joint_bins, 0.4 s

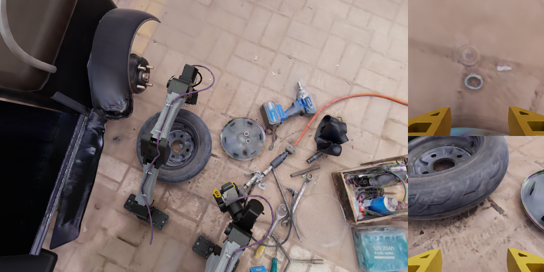R joints -2 60 30 -19 -51 -40, 252 -58 152, 45 75 -48, 85 -52 -2, 42. L joints 10 145 141 -74 -2 -8, 525 272 88, 19 7 -98, 31 -95 -1, 36. Camera 197 -24 1295, 17 12 -98, 50 -86 -1

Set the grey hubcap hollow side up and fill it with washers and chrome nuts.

128 128 128 128 128 128 117 128 134 131 127 128 127 103
